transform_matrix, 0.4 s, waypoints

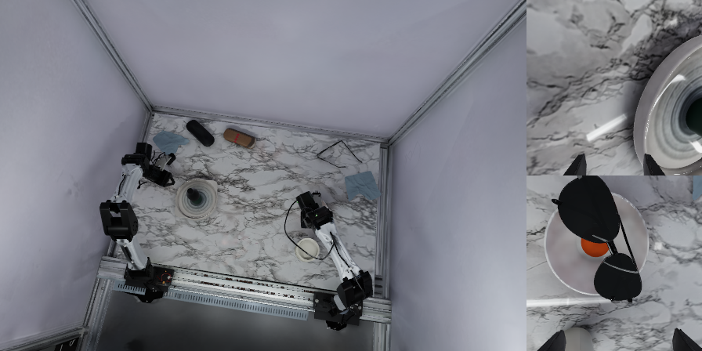R 310 -259 146, 20 -21 -96, 9 -97 23, 75. L 399 392 62, 3 -39 -92, -31 -88 36, 41. Camera 64 -65 1439, 29 4 -96, 15 -99 1
right matrix: 0.976 0.093 0.197 0.310 0.135 -0.969 -0.209 -0.259 0.172 0.231 -0.958 0.146; gripper: 0.075
left matrix: 0.950 -0.310 0.027 0.399 -0.276 -0.879 -0.390 0.392 0.144 0.363 -0.921 0.062; gripper: 0.041

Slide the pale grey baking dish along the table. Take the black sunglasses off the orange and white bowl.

right matrix: 0.977 0.099 0.188 0.307 0.139 -0.967 -0.214 -0.259 0.160 0.235 -0.959 0.148; gripper: 0.074
left matrix: 0.925 -0.323 -0.199 0.391 -0.379 -0.804 -0.458 0.379 -0.013 0.499 -0.866 0.066; gripper: 0.040
